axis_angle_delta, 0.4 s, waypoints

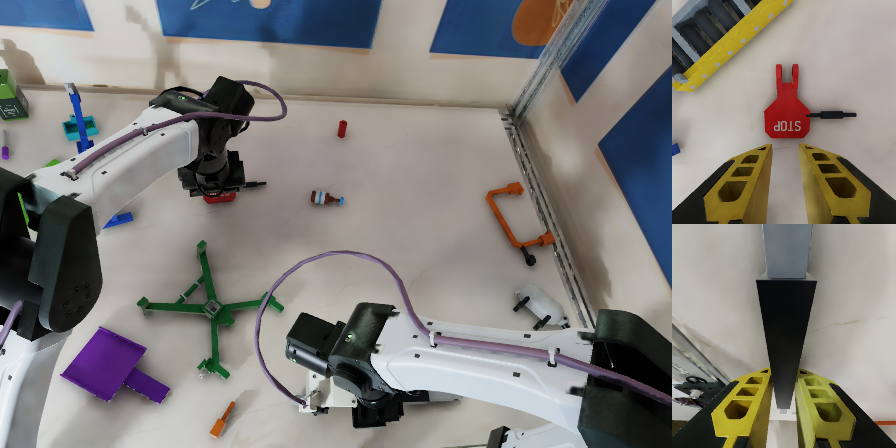R 120 -161 15, -1 -27 -96, 100 -3 -1, 18. L 486 97 49, 32 3 -95, 14 -99 1, 24. Camera -1 -2 699, 53 -14 -84, -8 -99 12

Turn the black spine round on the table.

right position: 0.4 0.3 0.5; rotation: 0.28 -0.10 0.95 1.7; gripper: 0.4
left position: 0.0 0.0 0.0; gripper: 2.4
